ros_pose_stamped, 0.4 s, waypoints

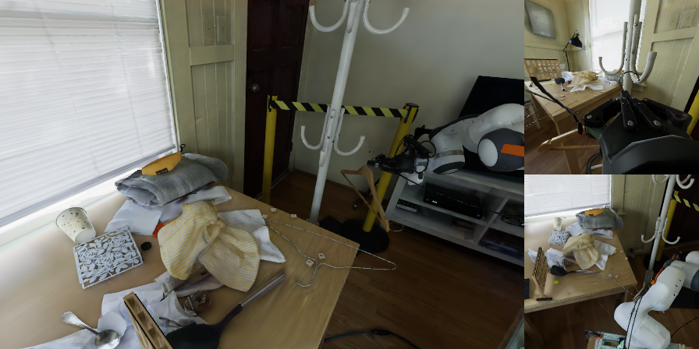R 680 -205 163, 44 90 0, 90 -44 2, 4. Camera 146 672 642, 72 -47 -52, -52 -85 5
pose: {position: {x: 0.6800, y: -0.2046, z: 0.1630}, orientation: {x: -0.595, y: -0.379, z: -0.607, w: 0.367}}
gripper: {position: 0.0040}

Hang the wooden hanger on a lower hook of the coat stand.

pose: {position: {x: 0.7033, y: -0.1542, z: 0.1559}, orientation: {x: -0.590, y: -0.390, z: -0.612, w: 0.355}}
gripper: {position: 0.0004}
